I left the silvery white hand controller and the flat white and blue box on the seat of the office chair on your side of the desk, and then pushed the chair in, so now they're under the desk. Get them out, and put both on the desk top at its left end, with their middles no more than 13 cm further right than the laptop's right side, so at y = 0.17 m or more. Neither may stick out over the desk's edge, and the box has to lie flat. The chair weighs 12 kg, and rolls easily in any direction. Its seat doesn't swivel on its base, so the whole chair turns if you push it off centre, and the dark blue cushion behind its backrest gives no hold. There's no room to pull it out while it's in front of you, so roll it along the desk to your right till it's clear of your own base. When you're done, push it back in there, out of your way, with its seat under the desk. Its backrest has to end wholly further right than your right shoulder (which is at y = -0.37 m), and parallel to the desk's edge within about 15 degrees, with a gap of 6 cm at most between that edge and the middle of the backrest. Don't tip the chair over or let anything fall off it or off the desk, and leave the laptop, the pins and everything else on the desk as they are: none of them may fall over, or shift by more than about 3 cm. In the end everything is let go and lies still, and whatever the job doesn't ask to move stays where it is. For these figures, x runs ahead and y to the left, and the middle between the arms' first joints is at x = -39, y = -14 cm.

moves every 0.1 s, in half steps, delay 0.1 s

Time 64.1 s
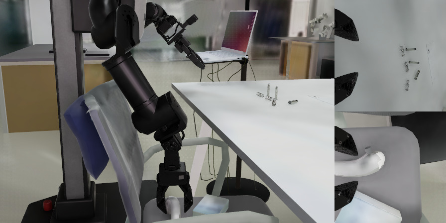C514 R507648500507598517600493499044e463508492 L545554652569572489484500401063e429522668

R502498500500500500466
R500500500500500500467
R500500500500500500467
R504472500
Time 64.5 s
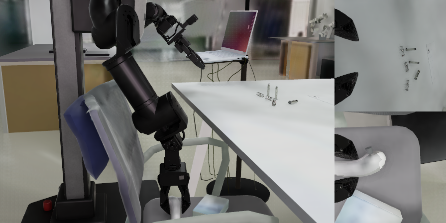C514 R507648500507598517600493499034e462506491 L545554652569572489484500401063e429522668

R508446501
R512418501
R512404503
R512406505
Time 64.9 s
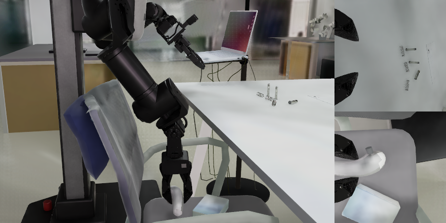C514 R509636500507598517600494499034e458500485 L545554652569572489484500401063e429522668

R509412507
R504450504
R500482502
R496500500
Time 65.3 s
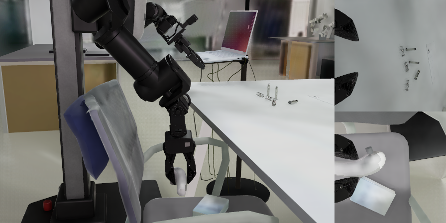C514 R511623500507598517600493500034e455490477 L545554652569572489484500401063e429522668

hold
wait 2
R503466488504512504490
R504434478505524508490
R507404464505530510490
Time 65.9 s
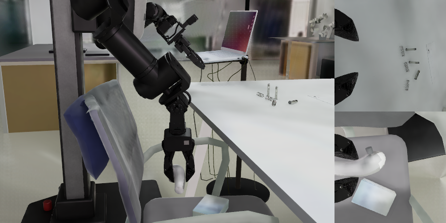C514 R511617498505598519599497490034e454485475 L545554652569572489484500401063e429522668

R501392466509534515490
R503384462509538517490
R505380462509540517490
R513388485509540515490
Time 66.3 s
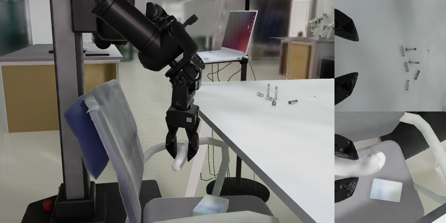C514 R511597492499597524594509467034e451474470 L545554652569572489484500401063e429522668

R522400504509542515490
R538416551505524506490e492508503
R551428582500506498490e514516501
R557450617
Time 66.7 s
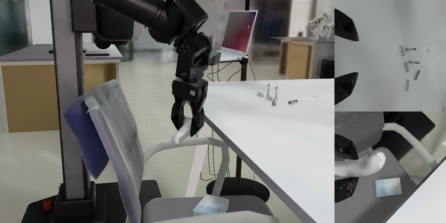C514 R515579496497596528583518447034e448471470 L545554652569572489484500401063e429522668

R556468623500498496490
R554476625
R556476625500498496490
R558476623
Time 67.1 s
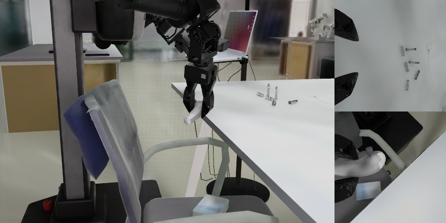C514 R526573521498596527582517445034e464480472 L545554652569572489484500401063e429522668

R560474629
R562474629502498494490
R559474631502498494490
R559474631
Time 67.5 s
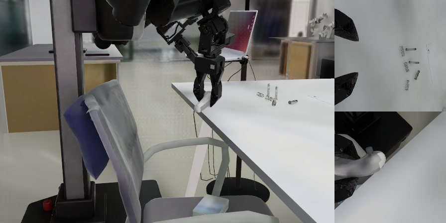C514 R534570542498596527582517445034e481491480 L545554652569572489484500401063e429522668

R566472626498502496490e656476559
R573468640e656484583
R576464651e648490606
R574472647494506496490e625504621
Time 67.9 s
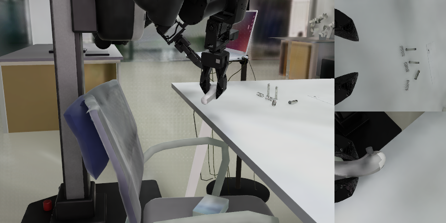C514 R544566568500596527582515445034e504492493 L545554652569572489484500401063e429522668

R564486628494512496490e589506614
R542506596490528495490
R534512579485540493490
R524522572482544495490
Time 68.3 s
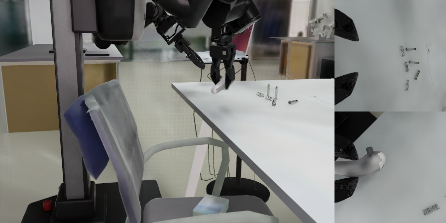C514 R555565587508597521573508432034e518493511 L545554652569572489484500401063e429522668

R522526576484544495490e522510574
R520530570484544495490e518510574
R521530564483542493490
R511542543490524497490
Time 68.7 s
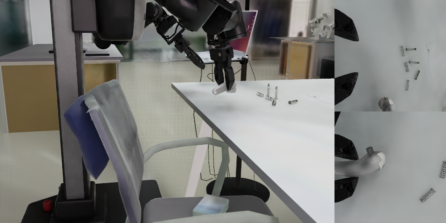C514 R560570602518598505546496412034e522496524 L545554652569572489484500401063e429522668

R502554526498508500490
R502556502e503498512
R496546502e505494508
R502524496496498500529
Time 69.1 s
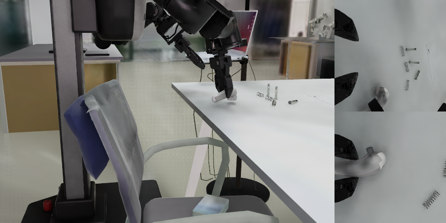C514 R561579607518598502540494408034e522498532 L545554652569572489484500401063e429522668

R504510494498500500529
R502500502500500500527
R500500500500500500513
hold
